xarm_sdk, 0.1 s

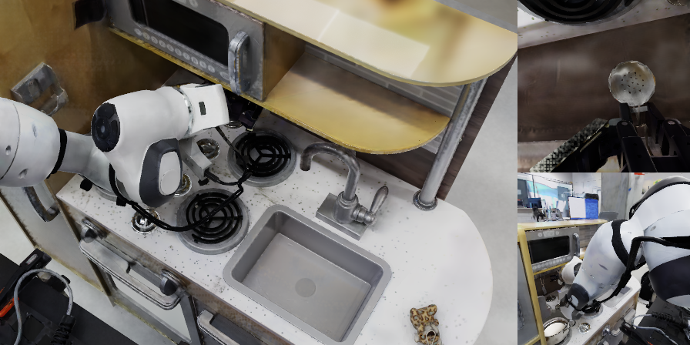R 825 77 123, 85 -20 -48, 26 96 6, 18. Camera 212 -341 990, 45 31 -84, 56 -83 0
arm.set_servo_cartesian([825.5, 76.7, 123.1, 173.5, 60.8, 159.3])
arm.set_gripper_position(177)

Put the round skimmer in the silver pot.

arm.set_servo_cartesian([817.6, 78.0, 123.0, 173.3, 60.8, 159.3])
arm.set_gripper_position(0)
